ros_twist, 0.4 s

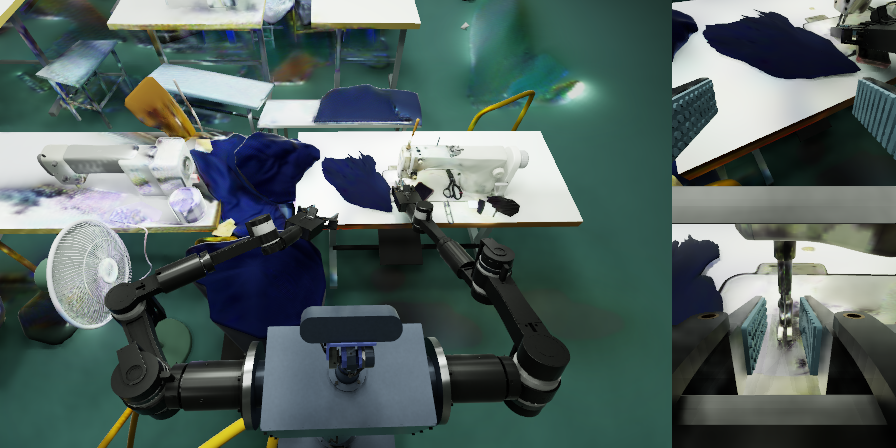R 863 -292 20, 91 3 -41, 4 -100 0, 23. L 614 32 172, 73 -44 -53, -47 -88 8, 84. Camera -136 38 1234, 55 -3 -84, -3 -100 2

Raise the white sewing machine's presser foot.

right_twist: {linear: {x: 0.000, y: 0.002, z: -0.001}, angular: {x: 0.01, y: 0.01, z: 0.02}}
right_gripper: {position: 0.017}
left_twist: {linear: {x: 0.000, y: 0.000, z: 0.000}, angular: {x: 0.00, y: 0.00, z: 0.00}}
left_gripper: {position: 0.084}
